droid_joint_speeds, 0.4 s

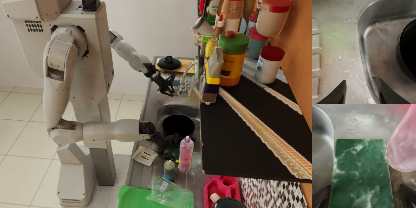R joints 16 -8 3 108 -18 -45 -19, 501 -258 27, 70 -12 -70, -14 -99 3, 89. L joints -1 50 -38 -117 62 29 -37, 478 191 85, 70 -15 -70, -22 -98 0, 40. Torso joints -111. Base. Head 0 52. Camera 459 -1148 1144, -5 76 -65, 100 7 0

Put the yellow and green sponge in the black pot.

[0.00, -0.02, 0.03, 0.00, -0.08, 0.02, -0.04, 0.01, -0.03, -0.02, 0.05, 0.00, -0.02, 0.01, 0.02, 0.54, 0.000, 0.000, 0.000, 0.000, 0.00, 0.00]
